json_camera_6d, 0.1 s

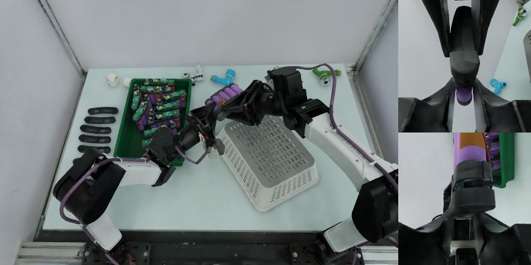R 85 -61 860, -71 -13 69, 48 63 61, 26. L 46 -68 895, 81 -58 9, 42 68 61, 22. Camera 963, -6 -54 -84
{"right": {"position": [0.085, -0.061, 0.860], "rotation": [0.516, -0.769, 0.377, 0.483, 0.625, 0.613], "gripper": 0.026}, "left": {"position": [0.046, -0.068, 0.895], "rotation": [0.418, 0.450, -0.789, 0.419, 0.675, 0.607], "gripper": 0.022}}

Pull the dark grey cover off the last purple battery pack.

{"right": {"position": [0.093, -0.049, 0.850], "rotation": [0.522, -0.763, 0.382, 0.496, 0.636, 0.591], "gripper": 0.000}, "left": {"position": [0.043, -0.072, 0.905], "rotation": [0.437, 0.431, -0.790, 0.415, 0.682, 0.602], "gripper": 0.000}}
